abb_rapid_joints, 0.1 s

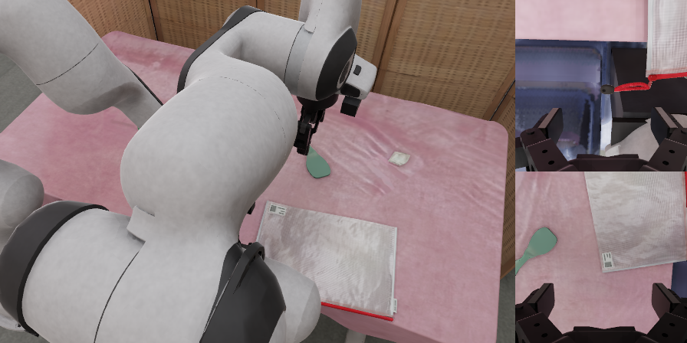R joints -1 -40 -1 -151 0 114 45, 345 -262 319, 4 1 -100, -100 3 -4, 85. L joints 2 12 -69 -150 -1 151 -114, 118 -153 79, -21 -2 -98, 4 -100 1, 77. Camera -217 -372 943, 56 22 -80, 37 -93 0
T_ROB_R: MoveAbsJ [-1.4,-40.4,-0.8,-151.4,0.2,113.7,44.7], vmax, fine, tool0;
T_ROB_R: g_MoveTo 84.9;
T_ROB_L: MoveAbsJ [2.4,12.0,-69.3,-150.2,-0.6,150.9,-113.8], vmax, fine, tool0;
T_ROB_L: g_MoveTo 76.8;

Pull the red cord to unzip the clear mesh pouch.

T_ROB_L: MoveAbsJ [-8.0,16.2,-59.4,-147.7,5.4,152.5,-122.2], vmax, fine, tool0;
T_ROB_L: g_MoveTo 77.0;
